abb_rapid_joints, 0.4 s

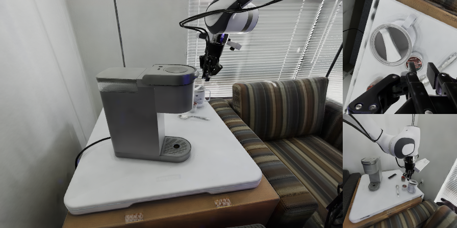R joints -9 53 -5 -72 10 136 -98, 788 -167 178, 21 -1 -98, -96 20 -21, 24. Camera 323 472 432, 64 -57 -51, -67 -74 -1
MoveAbsJ [-9.1,52.6,-4.8,-71.5,10.1,135.5,-98.2], vmax, fine, tool0;
g_MoveTo 23.5;

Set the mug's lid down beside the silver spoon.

MoveAbsJ [-9.5,60.0,-5.0,-62.2,8.7,133.3,-99.3], vmax, fine, tool0;
g_MoveTo 23.3;
